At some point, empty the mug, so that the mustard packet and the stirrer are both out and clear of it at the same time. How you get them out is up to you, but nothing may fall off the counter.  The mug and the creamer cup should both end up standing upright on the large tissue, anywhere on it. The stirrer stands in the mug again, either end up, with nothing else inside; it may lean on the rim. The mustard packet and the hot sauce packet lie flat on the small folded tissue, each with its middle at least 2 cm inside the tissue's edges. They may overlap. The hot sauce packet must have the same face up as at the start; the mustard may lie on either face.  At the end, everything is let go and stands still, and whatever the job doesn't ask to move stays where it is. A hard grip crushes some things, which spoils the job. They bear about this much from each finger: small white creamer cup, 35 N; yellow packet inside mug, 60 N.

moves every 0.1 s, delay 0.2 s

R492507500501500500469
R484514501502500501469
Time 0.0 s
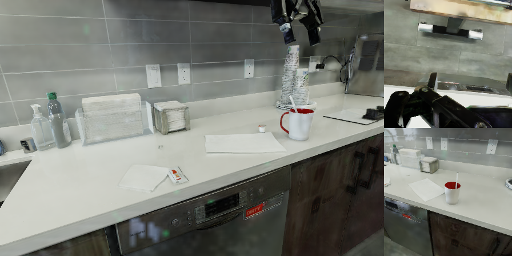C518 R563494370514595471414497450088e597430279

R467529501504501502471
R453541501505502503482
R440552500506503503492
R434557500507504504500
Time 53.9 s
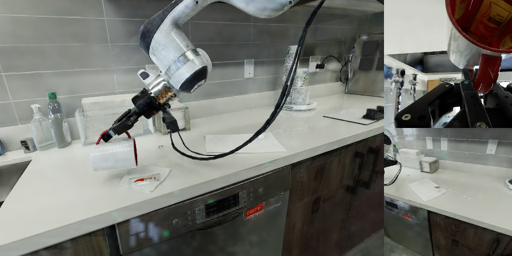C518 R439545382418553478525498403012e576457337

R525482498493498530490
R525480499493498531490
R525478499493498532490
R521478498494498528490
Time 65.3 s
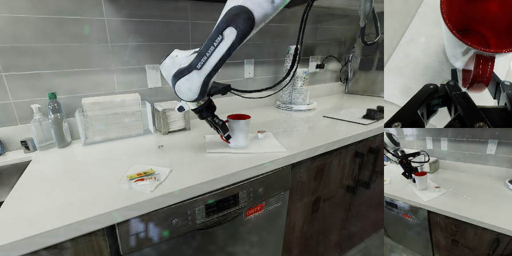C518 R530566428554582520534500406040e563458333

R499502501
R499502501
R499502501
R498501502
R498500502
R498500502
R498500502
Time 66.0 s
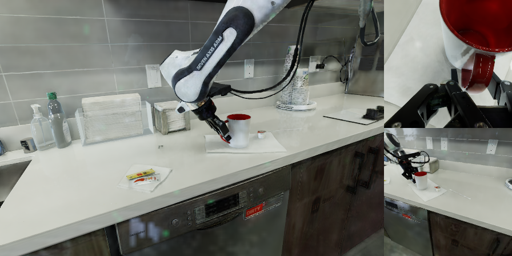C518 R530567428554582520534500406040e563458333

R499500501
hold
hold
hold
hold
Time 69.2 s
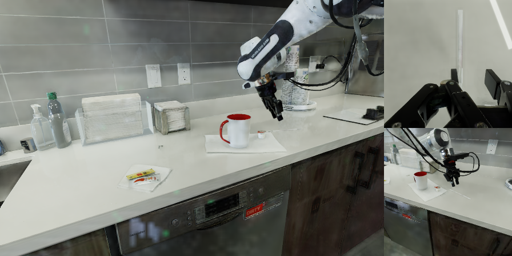C518 R594562466542591503509499400040e586470350

R497498501
R497500500
hold
hold
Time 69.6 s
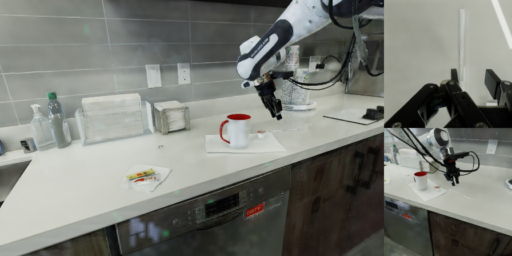C518 R593561467542591504509500400040e586470350

hold
hold
hold
hold
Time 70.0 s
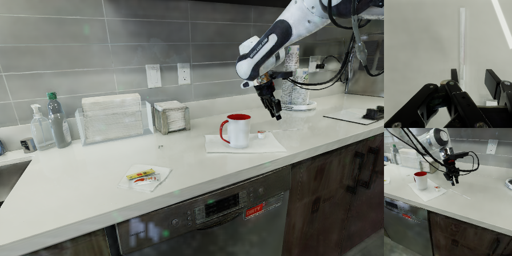C518 R593561467542591504509500400040e585470350

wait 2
R497508501
R495516501500499500500
R491528501
R488537502
R489536501
R491530501
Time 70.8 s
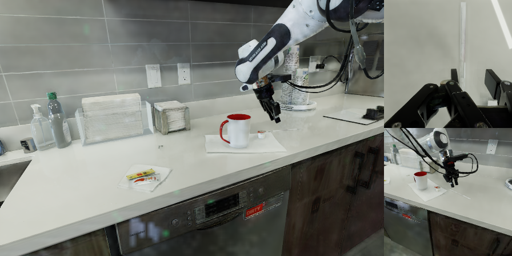C518 R592565466542591503509499400040e585472351

R495521502
R497514503
R499507503
R500504503
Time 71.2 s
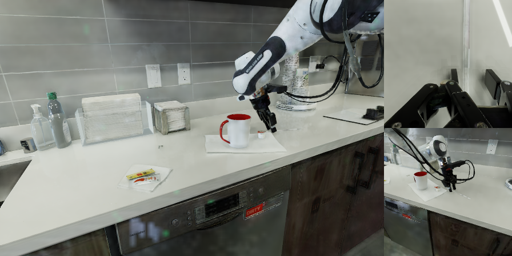C518 R588575466542591503510498400040e583476353

R501503503
R501503503
R501503503
R501503503
R501503502
R501503502
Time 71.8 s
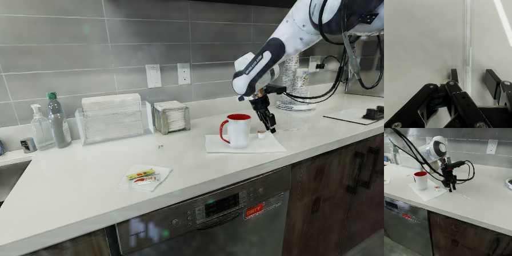C518 R588576466541591503509499400040e583476353

R501503501
R501503501
R501503500
R501503500
R501503499
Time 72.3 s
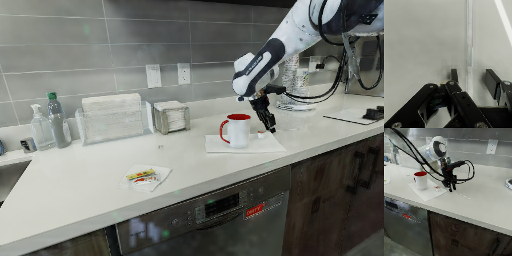C518 R588576467542591504509500400040e583477353

R501503499
R501503499
R501503499
R501503499499499501460
R501503499499499501460
R500503499499499501463
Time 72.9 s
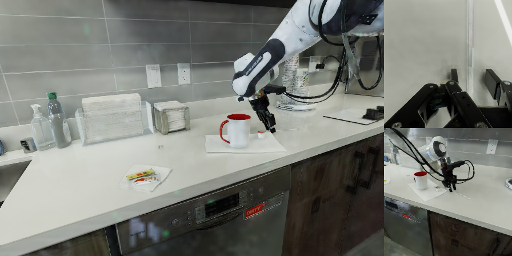C518 R588576467543590504510500400039e583477353

R500502498499499501473
R500502498499500501483
R499502498499500501493
R499502498499500501494
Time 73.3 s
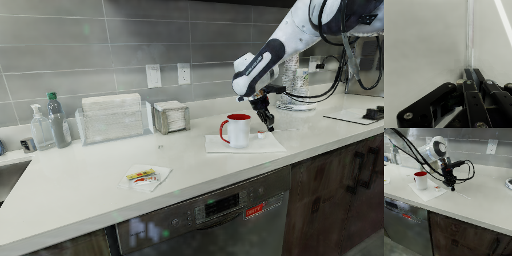C518 R588575467543590504510500400007e583477353

R499502498499500501494
R499502498
R499502498
R499502498
R499502498
R499502498
R499502497
R499502498
R499492497
R498482497499500502495
R491461492499499507495
R484441487498499512495
R471423476496499522495
R461412464494499530495
R456409453493498534495
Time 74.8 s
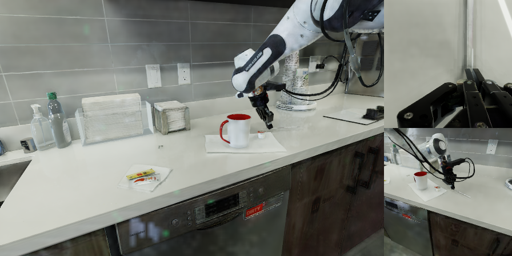C518 R586570468539592506510502400006e584474351

R454410447493497535494
R452413443493496535495
R451417441493495535495
R450419441493495535495
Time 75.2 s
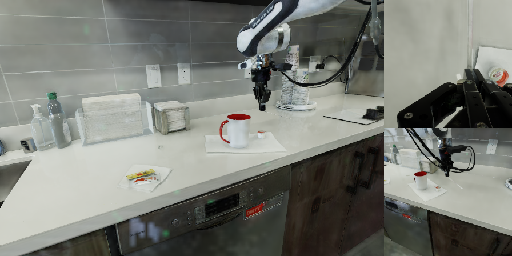C518 R574547462507600503507503400006e590461344

R450419442494495535495
R450419443494495535495
R449419443495494535495
R447429442496494532495
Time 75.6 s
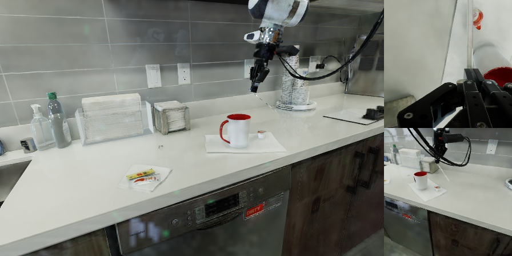C518 R560526452472596499507501400006e595451335

R445439441497495529495
R445461442498495522495
R446479443499495517495
R458496452500496511495
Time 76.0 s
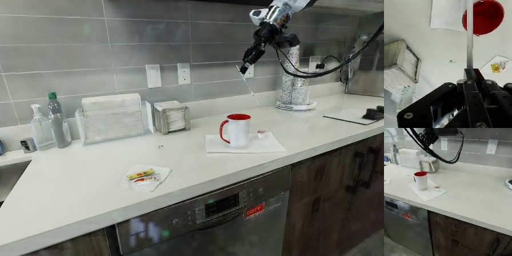C518 R545508442443582495508499400006e597444327

R470506463501497507495
R484504473502498504495
R491498480503498502495
R495491484503498502495
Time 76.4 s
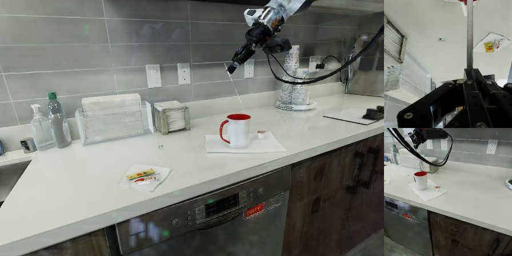C518 R533508433435575491510497401006e596441322

R495487485503497502495
R495486485503497502495
R495486485503497502495
R496487486503498502495
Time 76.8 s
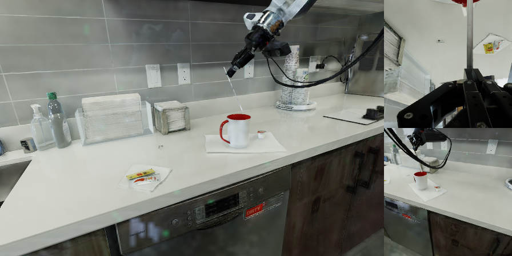C518 R532510432434575491510497401006e596440321

R497490489
R499494492
R501498497
hold
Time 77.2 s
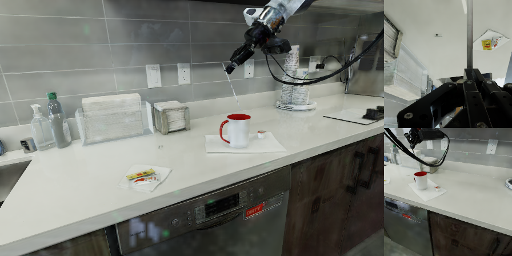C518 R531507429433574492512500401006e595439318

R501502503
R500502503
R499501503
R498500503
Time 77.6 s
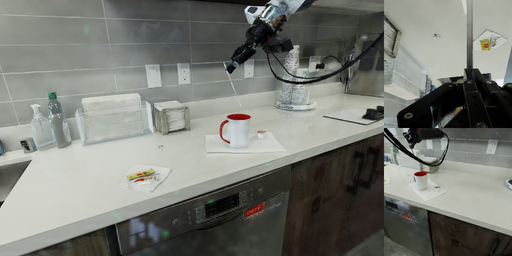C518 R532507427434574492512500401006e595438316

R498500503
R498500504
R498500504
R499499504
R499499504
R500498503
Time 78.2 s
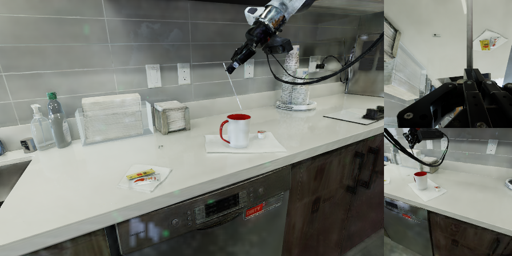C518 R531507427433574492512500401006e595438316

R500499502
hold
hold
hold
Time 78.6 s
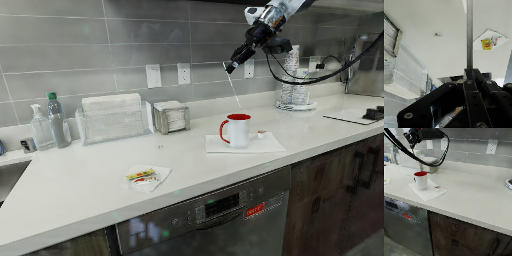C518 R531507428433574492512500401006e595438317

hold
R500511499
R501522499
R502539499
R503553498
R503561497
R503563497
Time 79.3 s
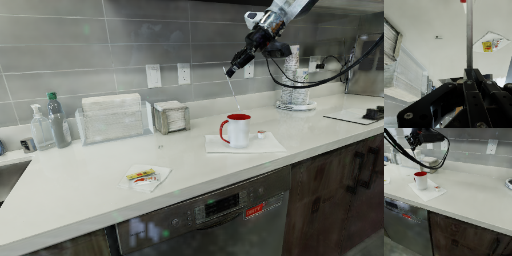C518 R532512429433574492511500401006e595439319

R502556496
R501548496
R501538496
R501530496
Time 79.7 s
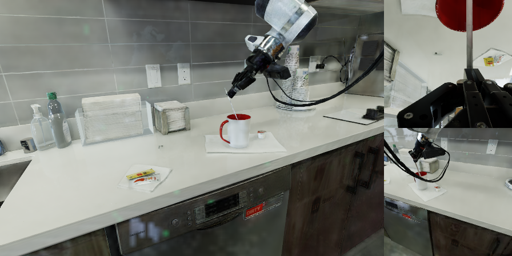C518 R533530429433574492512499401006e596442323

R501519496
R500510496
R500504496
R500502496
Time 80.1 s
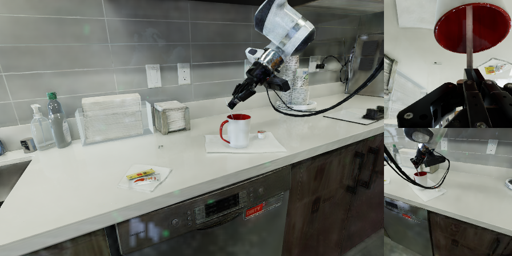C518 R533538429433574491512499401006e597444326

R500502496
R500502496
R500502496
R501501496
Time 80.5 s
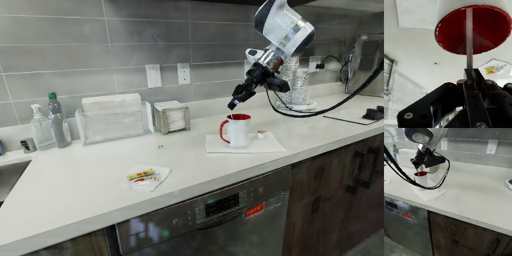C518 R533539430433573492512499401006e597444326

R502499496
R503498497
R502498498
R501498499
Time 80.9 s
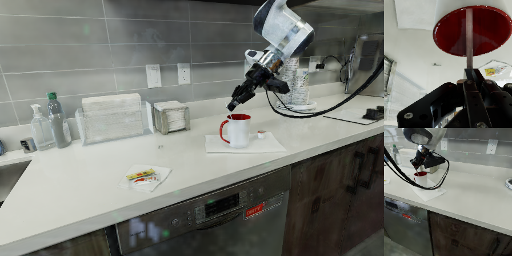C518 R533540429433574492512500401006e596444326

hold
hold
hold
hold
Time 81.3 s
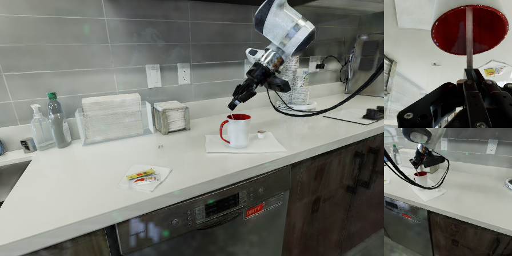C518 R534539428433574492512500401006e596443325

R500501501499500500526
R500501501499500500526
R500501501499500500526
R500501501499500500516
R499501501499500500506
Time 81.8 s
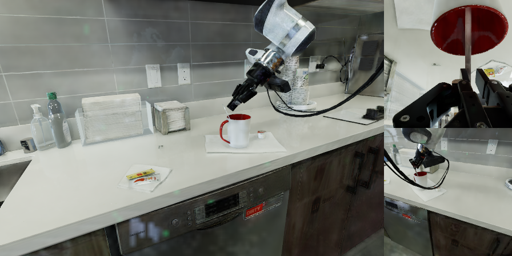C518 R534539428433574492512500401021e596443325

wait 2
R506490502
R512479503
R526459495
R537441486
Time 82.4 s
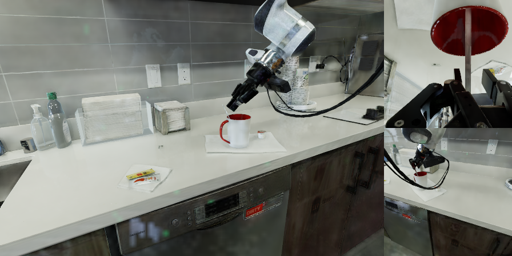C518 R534539429433574492512500401033e596443324

R544435472
R545436461
R536450460
R527464462
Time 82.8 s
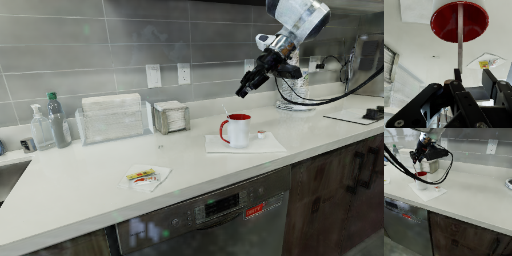C518 R543525427433573492512500401033e597440319

R515481471
R507492480
R503499486
R502501490
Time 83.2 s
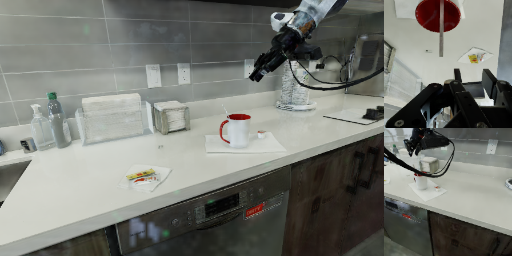C518 R551514419434575492512501401033e596435309

R502500492
R502498493
R502497494
R501497495
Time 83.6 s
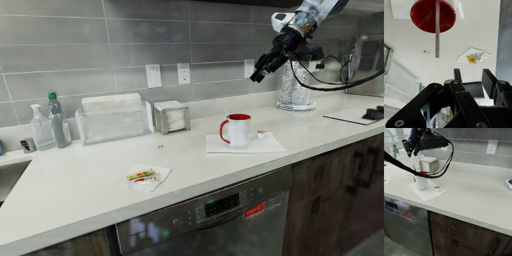C518 R551514418434574492512499401033e596434307

R500498497
R499499498
hold
hold
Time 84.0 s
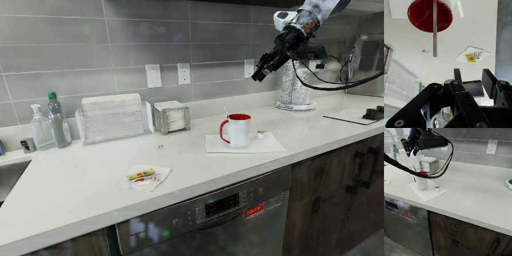C518 R552513416433574492511499401033e596434306

hold
R500501502
R500501502
R500501502
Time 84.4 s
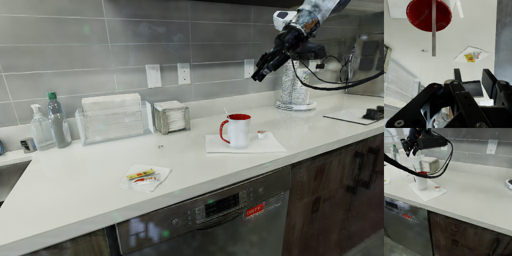C518 R551513416433574492512499401033e596434306

R500501502
R500501502
R500500502
R500500502
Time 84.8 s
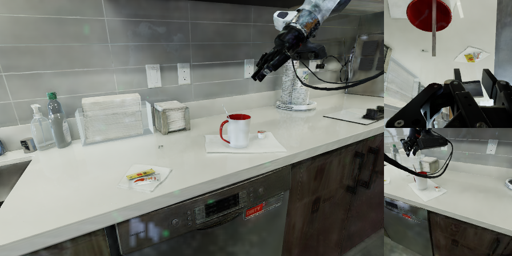C518 R551513416433574492512500401033e596434306

R500501502
R500501502
R500500502
hold
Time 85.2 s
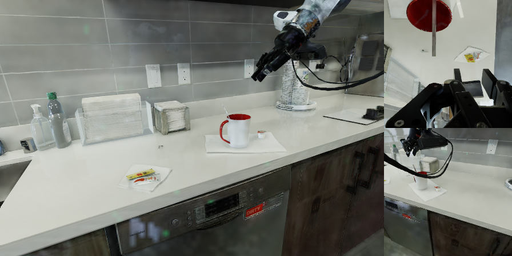C518 R551513416433574492512499401033e596434306

hold
R500499502
R500499502
R500499502
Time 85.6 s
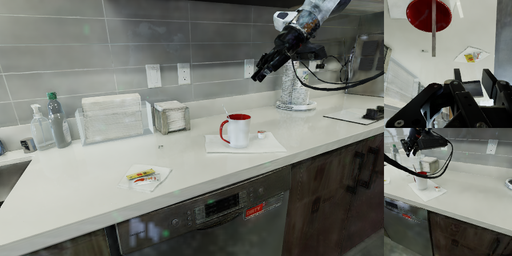C518 R551514416433574492512499401033e596434306

done
